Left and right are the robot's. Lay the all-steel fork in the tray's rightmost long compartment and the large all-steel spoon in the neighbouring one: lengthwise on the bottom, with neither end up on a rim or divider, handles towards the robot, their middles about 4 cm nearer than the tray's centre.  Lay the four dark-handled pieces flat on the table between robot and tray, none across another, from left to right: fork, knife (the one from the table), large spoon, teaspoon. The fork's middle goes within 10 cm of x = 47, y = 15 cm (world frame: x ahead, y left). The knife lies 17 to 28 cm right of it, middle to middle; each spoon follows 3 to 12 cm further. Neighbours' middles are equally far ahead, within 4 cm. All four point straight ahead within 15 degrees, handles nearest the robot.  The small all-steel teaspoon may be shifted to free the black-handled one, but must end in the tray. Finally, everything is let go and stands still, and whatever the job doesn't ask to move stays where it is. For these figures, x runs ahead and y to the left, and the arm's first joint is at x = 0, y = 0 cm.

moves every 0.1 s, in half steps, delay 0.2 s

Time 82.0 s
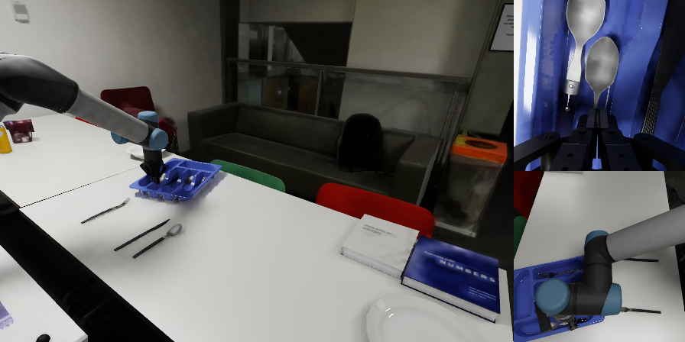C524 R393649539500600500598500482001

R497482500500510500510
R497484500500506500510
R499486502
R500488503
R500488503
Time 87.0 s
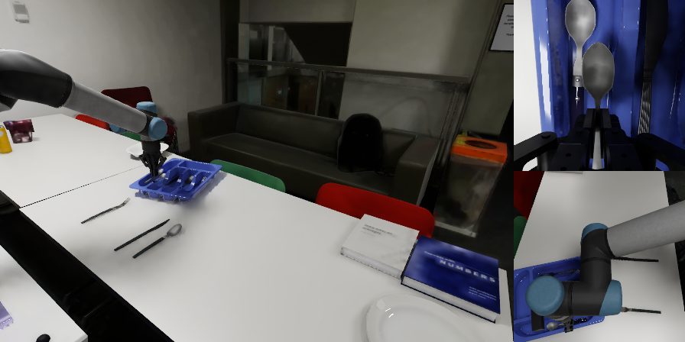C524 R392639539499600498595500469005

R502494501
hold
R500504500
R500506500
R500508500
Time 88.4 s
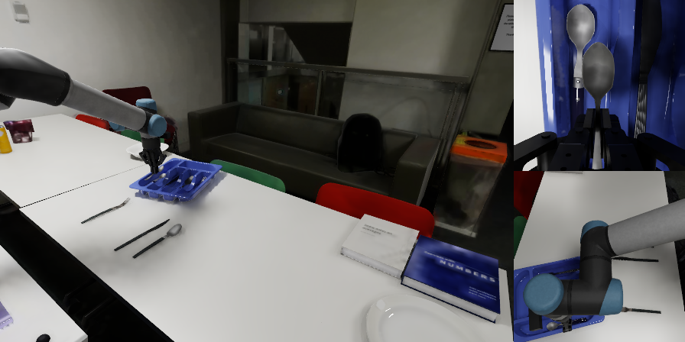C524 R393638540500600499595500469005

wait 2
R511498493
R522498489
R531496484500498500496
R539496481
R542494480501496498496
R543492479
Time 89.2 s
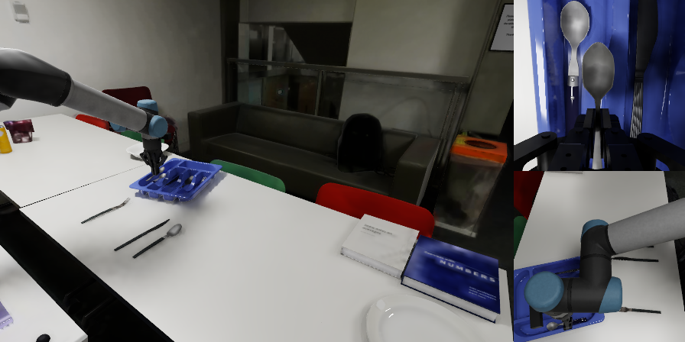C524 R395638539500600499595500469005

R545490480503496500496
R548488480
R548486480503496500496
R546486481
R544494482
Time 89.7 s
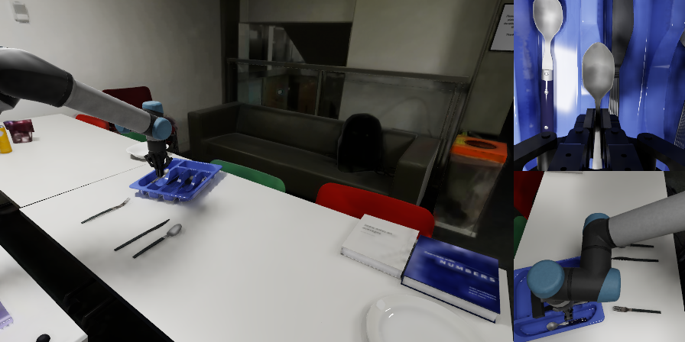C524 R401639535499600499596500471005

R541504485
R534506487
R525516492
R517528496
R510536498
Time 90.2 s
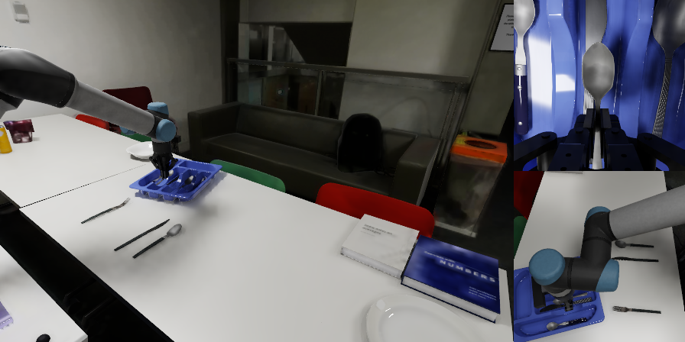C524 R407639533499600499596500472005

R506542499
R504544501
R503540500
R503534500
R503524500
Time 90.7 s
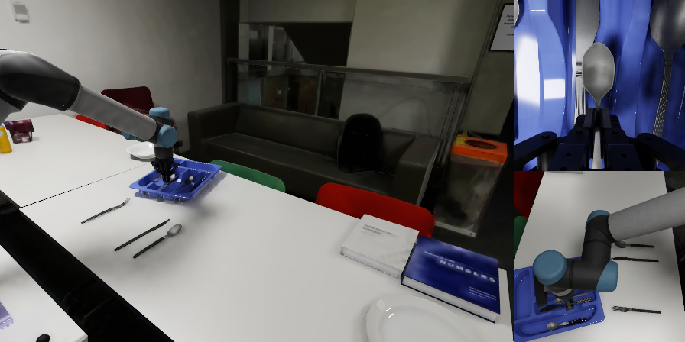C524 R407645532500600500596500472005

R503514500
R503508500500498500514
R503504500500498500509
R503502500500498500509
R502500501500500500509
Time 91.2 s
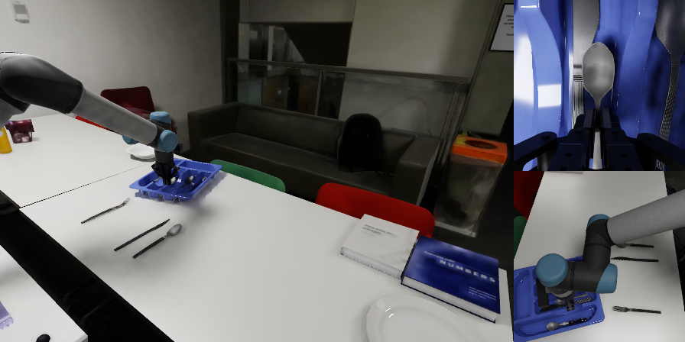C524 R407648532500600500596500472005

hold
hold
hold
R502496501
hold
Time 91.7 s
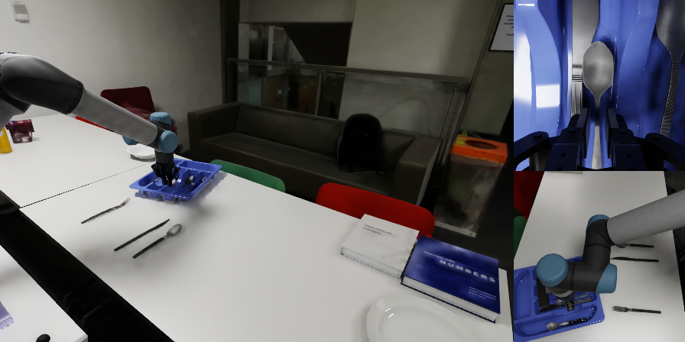C524 R408648532499600499596500472014

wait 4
R500462500
R500426500
R496418505
R491422511
R491442511
R492462509
R495476506
R496484505
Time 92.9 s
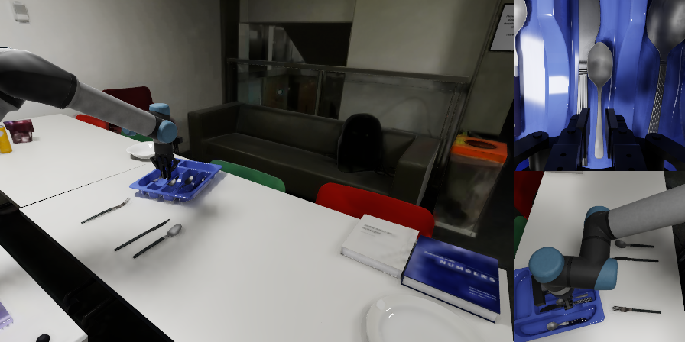C524 R407639533499600499596501472014

R497490503
R499494502
hold
hold
hold
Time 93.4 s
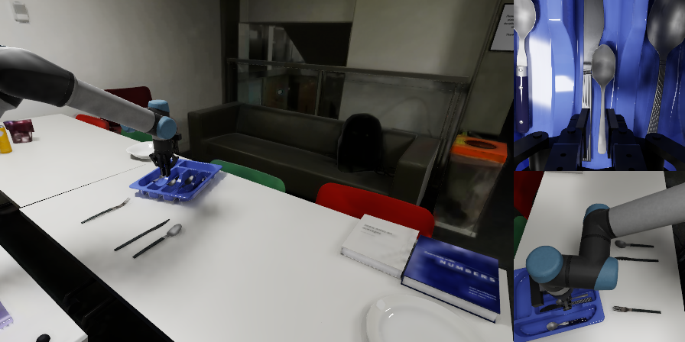C524 R407637533500600500596500472014

R501504498
R500504497
R500504497
R500504497
R498504499
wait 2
R492504506502500504500
R470506527506502518500
R444504552510502535500
R421502574515506551500
R413496584517506558500
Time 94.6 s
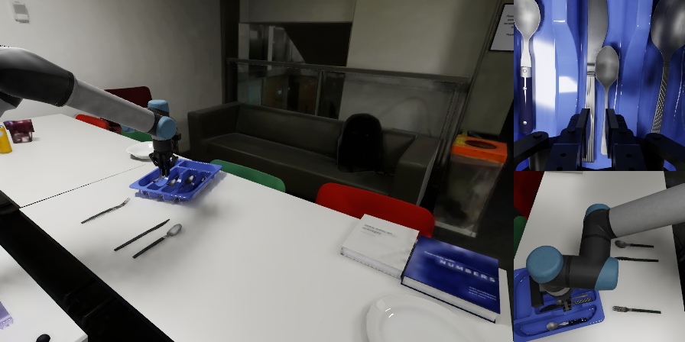C524 R404637535496600501596504472014

R423492574515508551500
R446492554511506537500
R468496533507504524500
R483500517503502513500
R492502509501502506500
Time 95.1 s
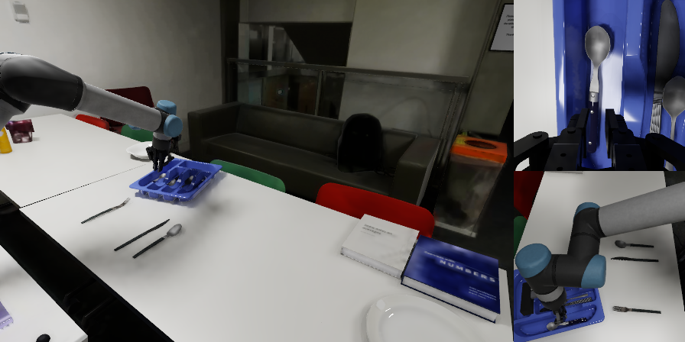C524 R393636545472595509591530471014

R498504506
R500504503
R500504503
hold
hold
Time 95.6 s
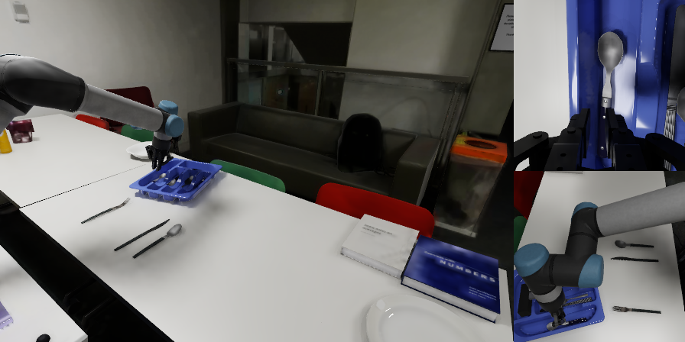C524 R392636546469595510590532471014

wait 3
R497510497
R496522499
R493532499
R493540499
R493546499
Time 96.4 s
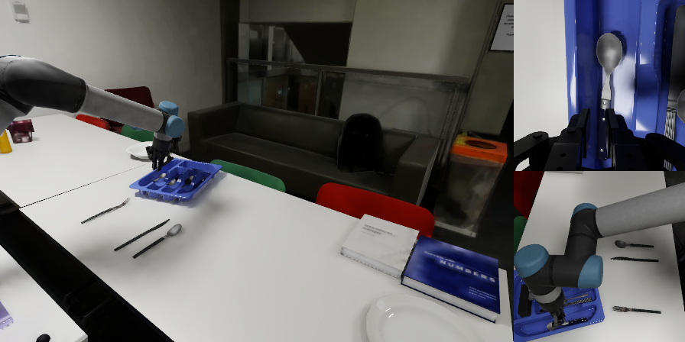C524 R392637547469595510590532470014

R493548499
R494548498
R496542499
R496530499
R497520497
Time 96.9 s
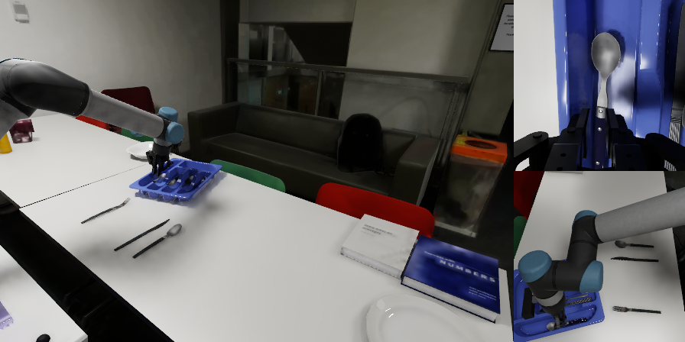C524 R392644547469595510590532470014

R496520499
R494522498
R493524499
R493524499
R493520499
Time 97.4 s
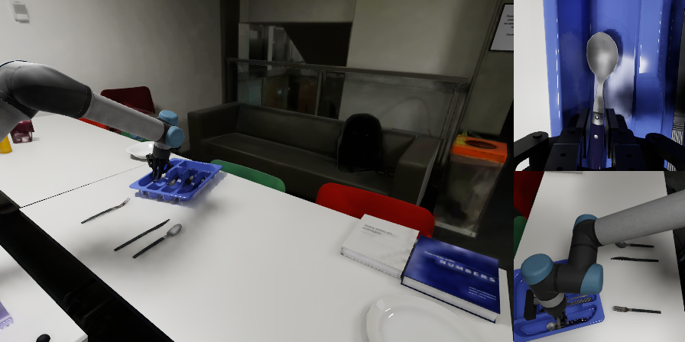C524 R391647547470595510590532470014

R494516498
R496514499
R497510497
R497508497
R497506497
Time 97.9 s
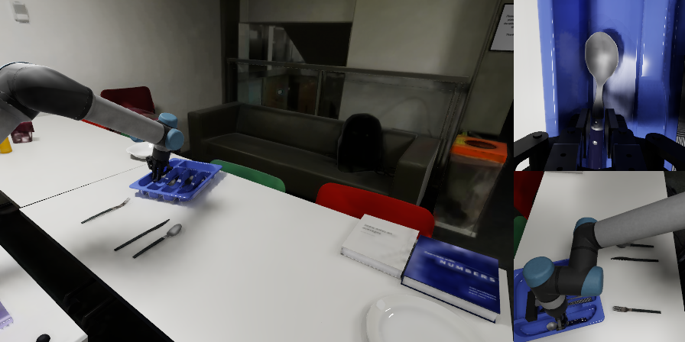C524 R391649547470595510590532470014

R503504497498500496500
R508504494496500492500
R508502494496500492500
R512502495496500489500
R512500495496500489500
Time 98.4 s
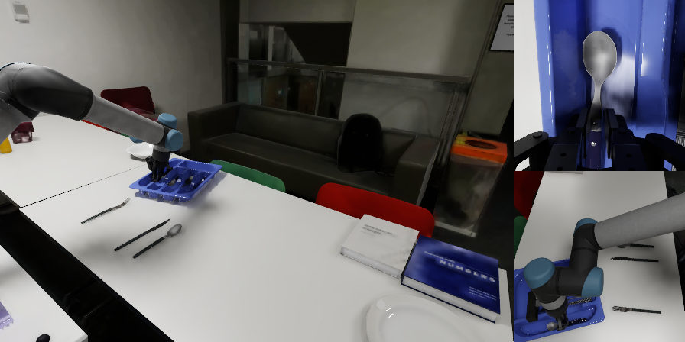C524 R391650547471595509591530470014

R515500494496500486500
R516500493496500486500
R518500491496500486500
R515500491496500489500
R512500492496500492500
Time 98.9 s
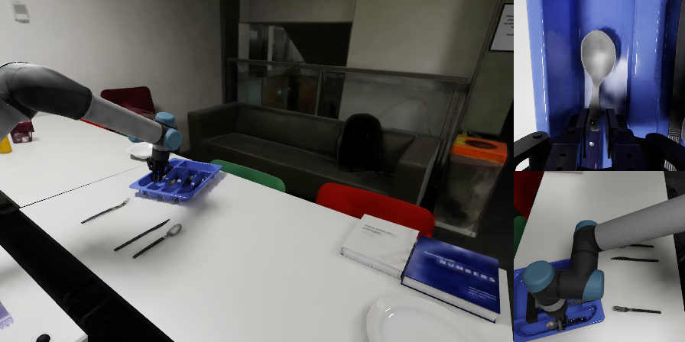C524 R392649547477597508592524470014

R509500492
R505496494
R502490494497500495500
R501486496496500492500
R498482496495500491500
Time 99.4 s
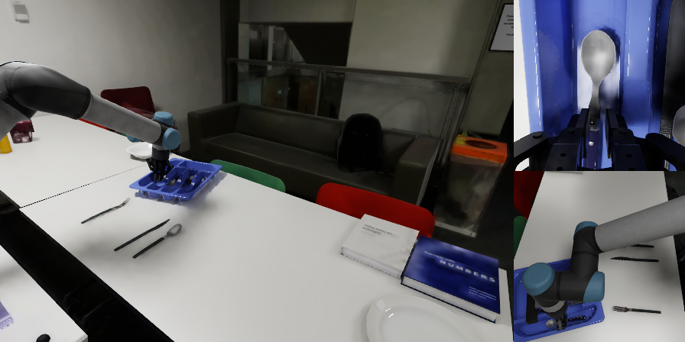C524 R393649546480598507593521470014

R498482499496500489509
R498480499496500489509
R500482500498500490509
R500484500499500494509
R502486501
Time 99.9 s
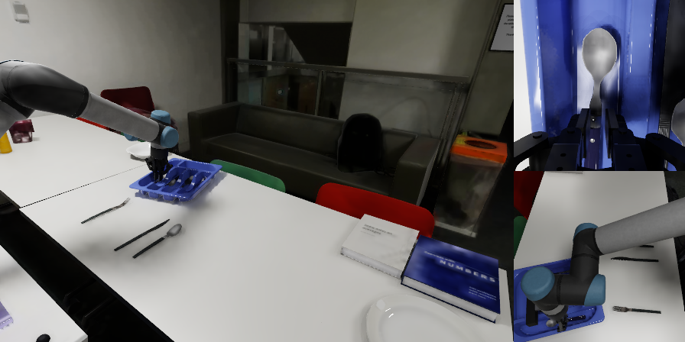C524 R393648546485599504594516469020

R502486501
R502486501
R502488501
R502490501
R500494500
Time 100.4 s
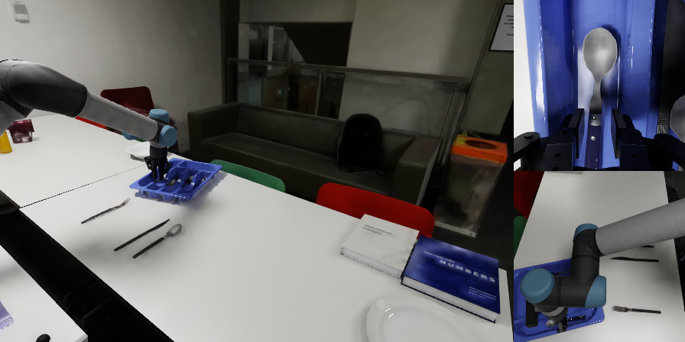C524 R393647546486599504594514469022

hold
hold
hold
hold
hold
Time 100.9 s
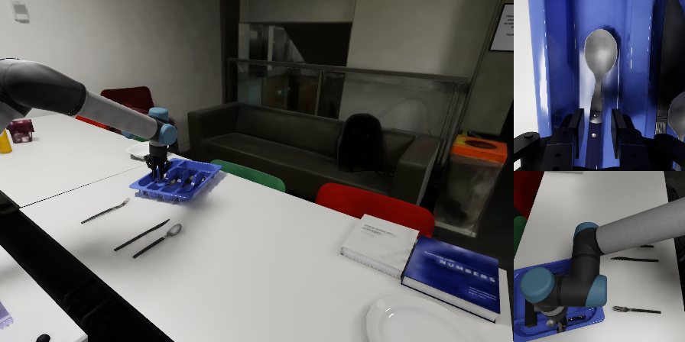C524 R393646546486599504594514469022

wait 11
R500502500500500500493
R500502500500500500493
R500502500500500500493
hold
hold
hold
hold
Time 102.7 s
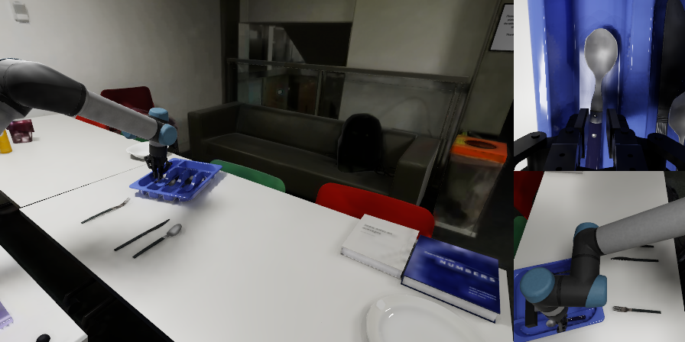C524 R393647546486599504594514469016

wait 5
R497504503500508503500
R495508503502516507500
R495510503502516507500
R496512502502512504500
R499514502502508504500
R500514500
R500514500
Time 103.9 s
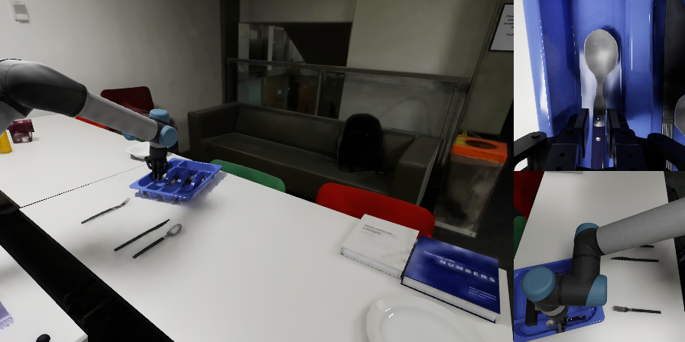C524 R392648546484599506592517464016

R500512500
R501510498
R501510498
R503508500
R503506500
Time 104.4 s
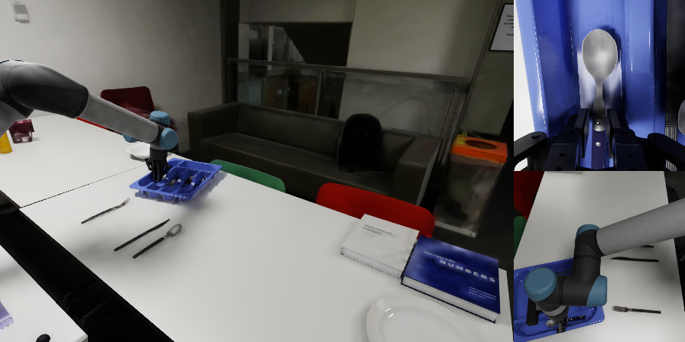C524 R392650546483598507591518463016

hold
hold
R502500501500500500485
R500500500500500500485
R500498500500500500485
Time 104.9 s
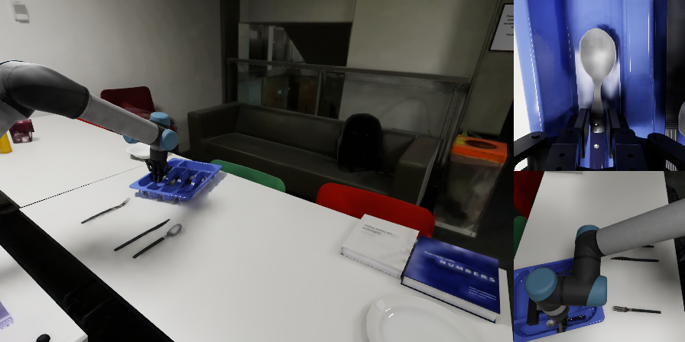C524 R392650546483598506591518463016

hold
R500498500500500500489
R500498500500500500488
R500498500500500500488
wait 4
R500490500
R502482501
R502442501
R502402501
